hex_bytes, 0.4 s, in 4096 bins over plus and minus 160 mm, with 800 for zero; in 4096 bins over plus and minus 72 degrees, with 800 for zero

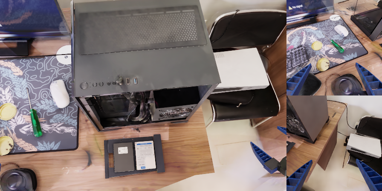R 404 665 127, -37 59 71, 89 0 46, 102. L -434 671 50, 22 58 79, 96 1 -27, 102. Camera 855, 4 93 36, 100 -4 0

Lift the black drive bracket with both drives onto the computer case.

8087608568358437683708048C08377C57EE845208
